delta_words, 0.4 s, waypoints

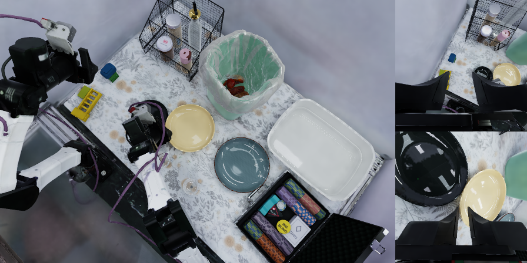R -124 924 225, 23 76 61, 86 -45 25, 23. L -342 663 377, 25 57 78, 96 -1 -29, 59. Camera 963, 0 97 24, 100 0 0

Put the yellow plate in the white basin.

R left 2 down 13 near 4 tipnear 1 ccw 1 close 23 L down 1 near 1 cw 1 open 1
